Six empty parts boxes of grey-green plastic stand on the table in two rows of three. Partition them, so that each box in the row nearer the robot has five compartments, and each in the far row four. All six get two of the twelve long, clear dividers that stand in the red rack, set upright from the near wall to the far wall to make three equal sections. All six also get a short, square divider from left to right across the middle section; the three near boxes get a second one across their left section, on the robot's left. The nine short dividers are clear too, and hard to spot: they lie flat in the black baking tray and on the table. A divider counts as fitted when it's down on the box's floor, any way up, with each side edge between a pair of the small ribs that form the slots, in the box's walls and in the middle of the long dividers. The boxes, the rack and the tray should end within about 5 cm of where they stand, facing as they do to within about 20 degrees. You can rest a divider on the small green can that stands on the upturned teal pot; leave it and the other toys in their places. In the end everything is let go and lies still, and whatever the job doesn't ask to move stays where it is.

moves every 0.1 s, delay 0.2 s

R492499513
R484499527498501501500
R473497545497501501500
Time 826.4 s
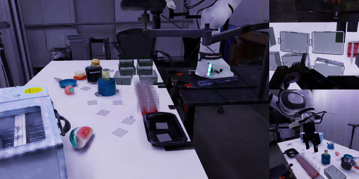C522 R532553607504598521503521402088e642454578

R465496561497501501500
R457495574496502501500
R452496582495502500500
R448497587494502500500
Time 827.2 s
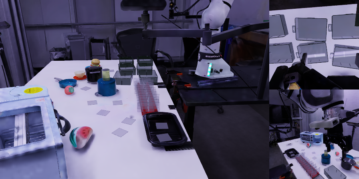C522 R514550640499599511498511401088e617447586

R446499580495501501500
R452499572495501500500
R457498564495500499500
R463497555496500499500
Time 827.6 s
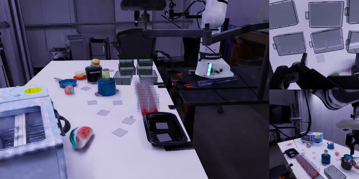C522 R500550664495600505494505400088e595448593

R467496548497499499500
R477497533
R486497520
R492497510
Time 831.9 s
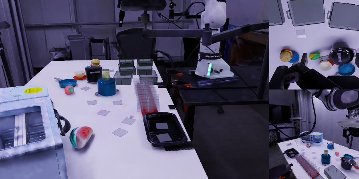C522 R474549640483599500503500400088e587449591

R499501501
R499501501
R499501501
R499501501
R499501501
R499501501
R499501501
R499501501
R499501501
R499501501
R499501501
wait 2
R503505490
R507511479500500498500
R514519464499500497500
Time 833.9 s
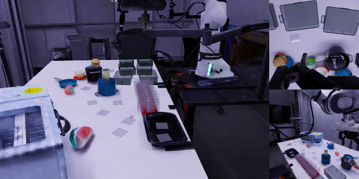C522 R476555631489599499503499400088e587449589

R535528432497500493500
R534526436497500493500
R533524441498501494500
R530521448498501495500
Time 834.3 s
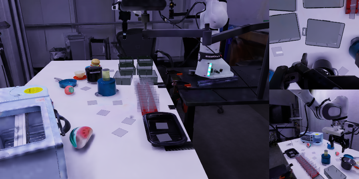C522 R483566612498600496503496400088e587449587

R527519453498501496500
R524515460
R521512464498501499500
R516506475
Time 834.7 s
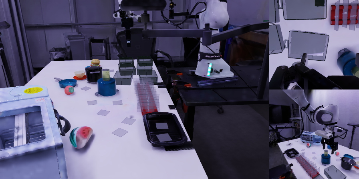C522 R489574596506600495503495400088e587449585

R512501484
R508497491
R507495494
R507495495
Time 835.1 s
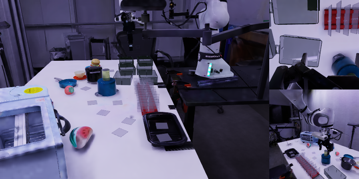C522 R492578590507600495504495400088e587449584

R507495495
R506495495
R505496496
R503498498
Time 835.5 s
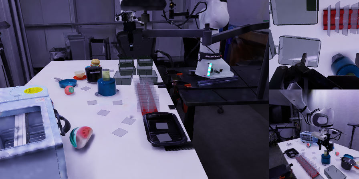C522 R493577589507600494503494400088e589448584

hold
hold
R498502500
R498501500
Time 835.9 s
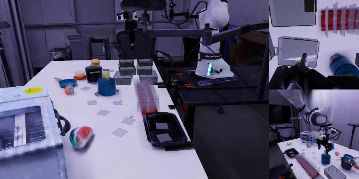C522 R495576589506600493502493400088e591448584

R498501501
R498501501
R498501501
R498501501
R498501501
R498501501
R498501501
R498501501
R498501501
R498501501
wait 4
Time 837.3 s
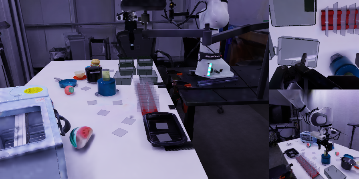C522 R494576589506600493502493400088e590448584

hold
hold
R504508498501500498460
R508516497501499497460
R513528495502499494460
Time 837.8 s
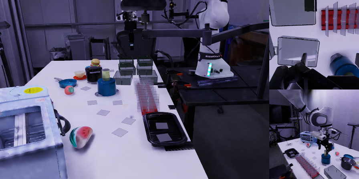C522 R494576589506600493502493400087e590448584

R517538493503499492460
R521549492504499489460
R524556491505499486465
R524559491506499485474
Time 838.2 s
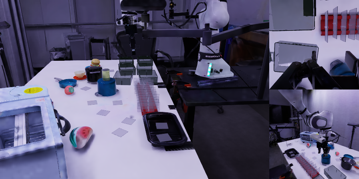C522 R497583587512599494503493400053e585449583

R522558491507499485483
R517552493507498487492
R514547494507498489500
R509539496506499492500
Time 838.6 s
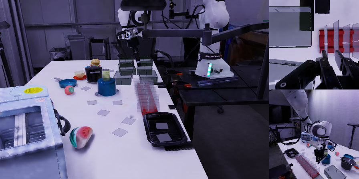C522 R505600583527596496504495400022e573454582

R506533498506499494500
R502521501505500497500
R499511502504500499500
R498503503504500500500
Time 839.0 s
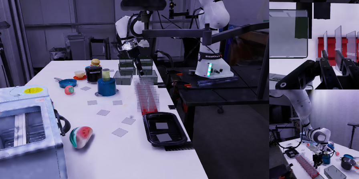C522 R509612581536593499505496400022e562460580

R498499503504500501500
R499498503504500501500
R500498503504500501500
R500498502503500500500
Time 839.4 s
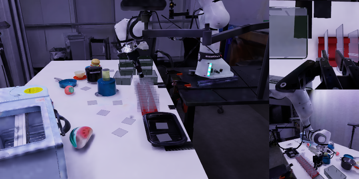C522 R509614581537593499505497400022e560461580

R500498502
R501498502
R501498503
R501498503
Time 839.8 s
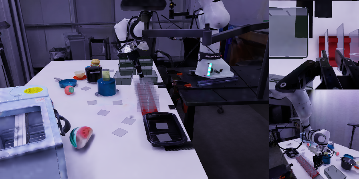C522 R509614581537593502505500400022e560461579

R501498502
hold
hold
R501499499
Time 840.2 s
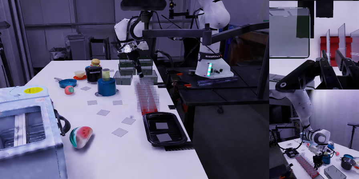C522 R509614582537593502505500400022e560461579

R501499499
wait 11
R499502500500500501500
R497505500
R496507499500500502500
R497510499
R497513499
R498515499
R498517499
R499519499
R498520499
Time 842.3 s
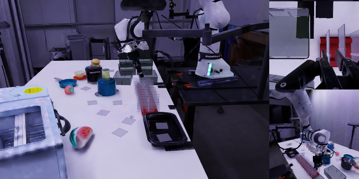C522 R509614582537593502505500400022e560461579

R499521499500500501500
R499521499
R499521499
R497518498
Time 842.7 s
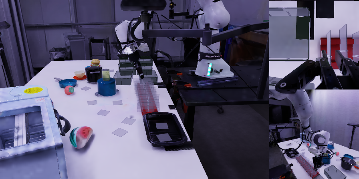C522 R510617582537593502505500400022e559462579

R496515498
R496512498
R495511498
R495511498
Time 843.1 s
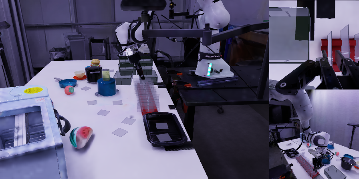C522 R511619582538593503505501400022e557464579

R496510498
R498508498
R498504498
R498501498
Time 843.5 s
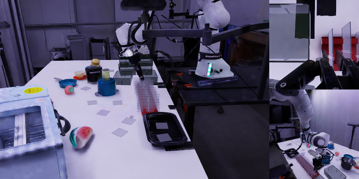C522 R510621582536593503505501400022e556464579

R497499498
R498498499
R499498499
hold
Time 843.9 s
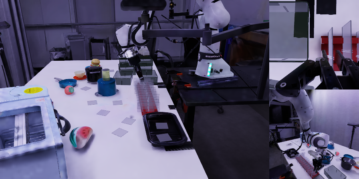C522 R510622582536593503506501400022e555465578

R501499500499501499478
R501499500499500499478
R501499500500500499481
R501499501500500499490
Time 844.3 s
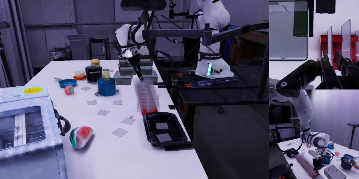C522 R509622581535593502505501400015e555465578

R502499501500500499493
R502499501500500499493
R501499501500500499493
hold
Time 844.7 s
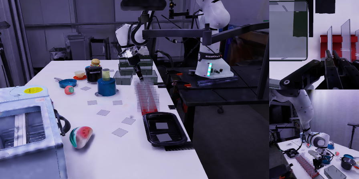C522 R509622581536593502505500400007e555465578

hold
hold
hold
R500495500
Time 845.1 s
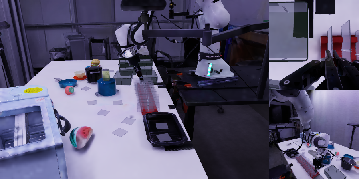C522 R509621581536593502505500400007e555465579

R500491500
R500486500
R501482500
R501475500
R502470501
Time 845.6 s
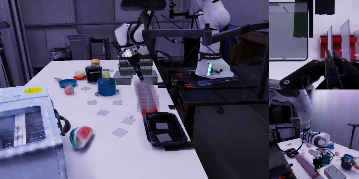C522 R509621581537593502505500400007e556465579

R502462504
R504455507
R508462527500499505493
R513471547501499507493
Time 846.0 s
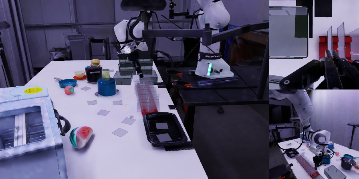C522 R509614581538593501504500400007e560462579

R519483567501499509493
R522491576501500512493
R521495573501500513493
R520496566501499512493
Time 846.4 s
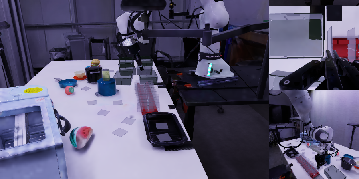C522 R510607594533594501504499400007e567457583

R516500552502498510493
R512505542502498509493
R508513525502498507493
R505518513502498506493
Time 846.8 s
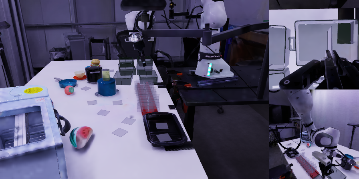C522 R515607614525597500503499400007e571455589

R503516505502498504493
R501512502501498503493
R500507501
R499504501501499503493
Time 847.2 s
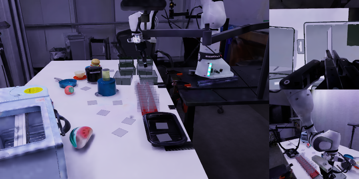C522 R517611619522598501504500400007e570456591

R498502501501500503493
R498502501501500503493
hold
R501501500
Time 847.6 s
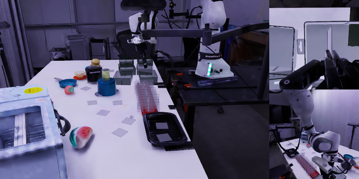C522 R516612619521598501504500400007e569456591

hold
hold
hold
hold
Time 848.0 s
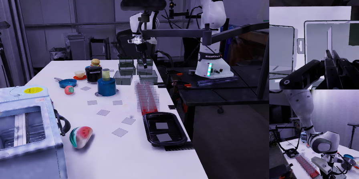C522 R516612619519598501504501400007e569456591

hold
hold
R503500499
R506500499
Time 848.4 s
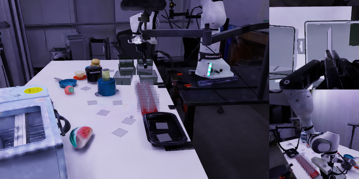C522 R516612619519598502504501400007e569456591

R509501500499500500493
R508500500
R508500500
R509499500499500499493
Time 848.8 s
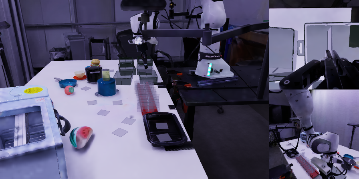C522 R518613619520598502504501400007e569456591

R509499500
R508499500499500497493
R506500500500500494493
R503500501500500492493
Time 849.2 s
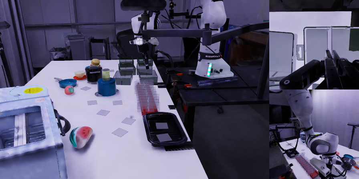C522 R520614619521598501504500400007e569456591

R501502502500500489493
R497503503501500488493
R495506504501500488493
R495508504502500490493
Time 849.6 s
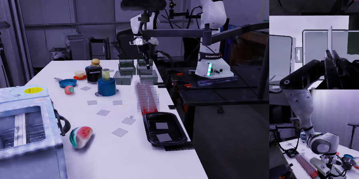C522 R521613618526597500505499400007e568457591

R496509504502501492493
R497507504502501494493
R498504504502501495493
R499501503502501496493
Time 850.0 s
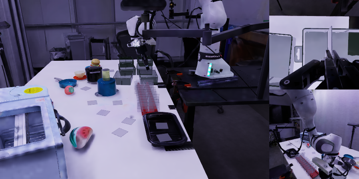C522 R520615618532595500505498400007e565459590

R499500503502501496493
R499499502502501496493
R499499502502501496493
R499500502502501497493
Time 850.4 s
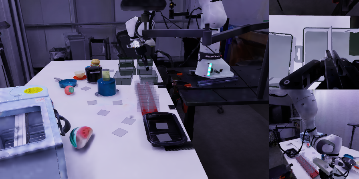C522 R520616619533595500505499400007e563460591

hold
hold
hold
hold
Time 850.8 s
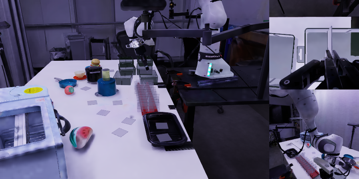C522 R520616619535594502504500400007e562460590

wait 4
R500502500
R500505500
R500507501
R500507500
R499506500
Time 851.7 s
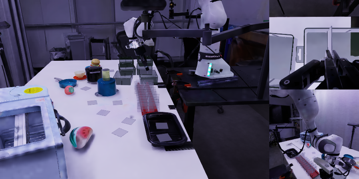C522 R520616619536593502505500400007e562461590

R498504500
R498503501
R498503501
R498503501
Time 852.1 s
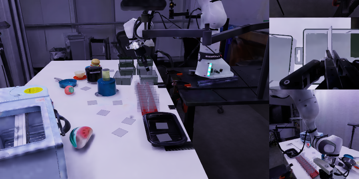C522 R520617619537593502505500400007e561461590

R498503501
R498503501
R498503501
R498502500
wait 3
